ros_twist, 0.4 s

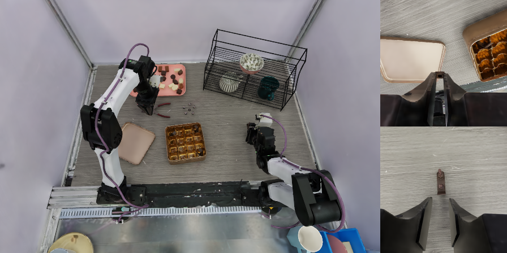R 298 -276 47, 88 -1 -47, -2 -100 -2, 25. L 343 196 145, 3 -12 -99, -26 -96 10, 11. Camera -133 0 939, 45 2 -89, 2 -100 -1

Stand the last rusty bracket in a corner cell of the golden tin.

right_twist: {linear: {x: 0.001, y: -0.010, z: -0.032}, angular: {x: -0.02, y: -0.04, z: 0.01}}
right_gripper: {position: 0.025}
left_twist: {linear: {x: 0.004, y: -0.036, z: 0.029}, angular: {x: -0.05, y: 0.02, z: 0.28}}
left_gripper: {position: 0.000}
